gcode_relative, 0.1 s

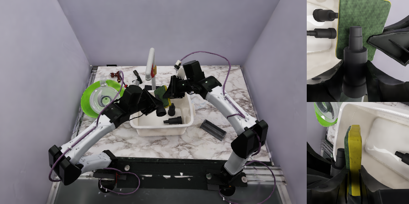R 315 33 275, 26 75 -60, 36 -65 -66, 13. L 262 72 271, 67 -52 -53, 19 -56 80, 37. Camera -162 30 974, 53 8 -85, 10 -99 -3

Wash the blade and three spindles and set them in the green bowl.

T1 G91 G1 X-10.6 Y-4.6 Z-3.3 A0.1 B0.1 C-0.1 S0.0
T2 G91 G1 X0.0 Y0.0 Z0.0 A0.0 B0.0 C0.0 S0.0
